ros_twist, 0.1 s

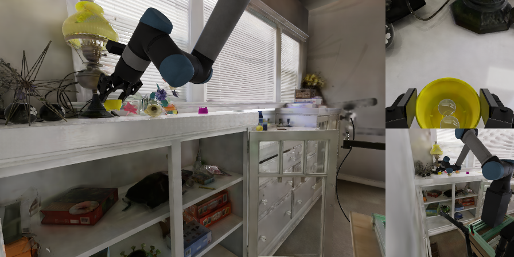R 782 218 460, 78 3 -63, 4 -100 0, 56. Camera 193 554 421, 61 -79 -11, -79 -61 -2

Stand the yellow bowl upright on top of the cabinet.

twist: {linear: {x: 0.025, y: -0.006, z: -0.028}, angular: {x: 0.00, y: 0.00, z: 0.00}}
gripper: {position: 0.015}
